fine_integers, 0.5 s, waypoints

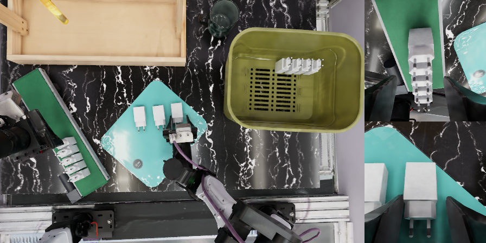R 334 -17 26, 97 6 -25, 7 -100 5, 51. L 267 341 156, 12 1 -99, 38 -93 4, 56. Camera 313 0 741, 1 -4 -100, -2 -100 4
33399,-1680,2627,-24703,-1324,-19225,5071,26652,34059,15625,30623,6026,1858,5621

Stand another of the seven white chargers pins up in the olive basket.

33933,-1139,1931,-24394,-1035,-19243,4950,26610,34111,15673,30605,6127,1814,5624
